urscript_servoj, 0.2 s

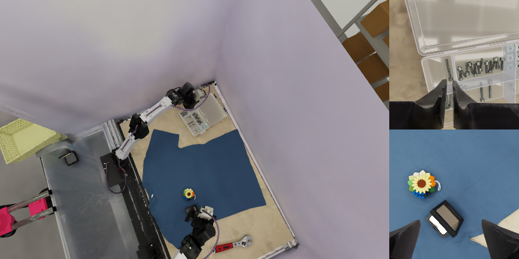R joints 15 85 66 -36 -23 -22, 330 -159 140, 39 51 -77, 73 -68 -9, 89. L joints 18 143 135 -52 17 11, 558 438 74, 54 -13 -83, 0 -99 15, 8. Camera 385 24 1313, 10 21 -97, 91 -41 0
servoj([0.2640, 1.4874, 1.1493, -0.6309, -0.4038, -0.3898]) # right
rq_move(0) # right
servoj([0.3175, 2.4938, 2.3565, -0.9066, 0.2925, 0.1855]) # left
rq_move(233) # left

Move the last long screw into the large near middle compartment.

servoj([0.3288, 2.4873, 2.3520, -0.9004, 0.3032, 0.2017]) # left
rq_move(235) # left
